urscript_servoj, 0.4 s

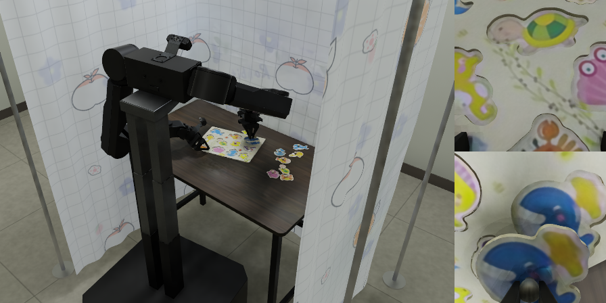R joints -59 18 94 -60 -63 10 70, 586 -108 56, -4 -10 -99, 87 -49 2, 11. L joints -8 -9 -17 92 3 -16 -35, 459 80 19, 60 -39 -69, -56 -83 -1, 81. Torso joints 28. Base. Camera -1027 -971 1217, 70 43 -56, 53 -85 0
servoj([-1.0337, 0.3096, 1.6386, -1.0523, -1.1028, 0.1831, 1.2246]) # right
rq_move(227) # right
servoj([-0.1375, -0.1498, -0.2925, 1.6008, 0.0460, -0.2866, -0.6104]) # left
rq_move(50) # left
set_torso([0.028])
set_base([0.000, 0.000, 0.0000])

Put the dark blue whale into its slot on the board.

servoj([-1.0370, 0.2074, 1.6691, -0.8512, -1.0876, 0.2732, 1.1705]) # right
rq_move(255) # right
servoj([-0.1493, -0.1538, -0.2925, 1.5901, 0.0470, -0.2873, -0.6150]) # left
set_base([0.000, 0.000, 0.0006])
